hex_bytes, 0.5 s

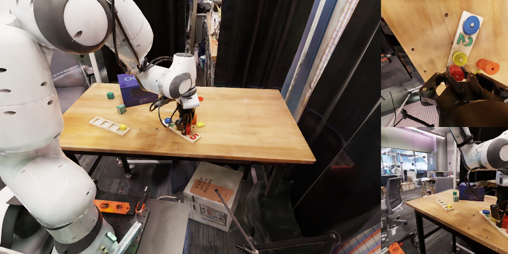R -19 579 703, 0 100 0, 46 0 89, 37. Camera 603, 0 62 78, 100 0 0

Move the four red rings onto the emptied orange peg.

7FD7FB7FB800800800536
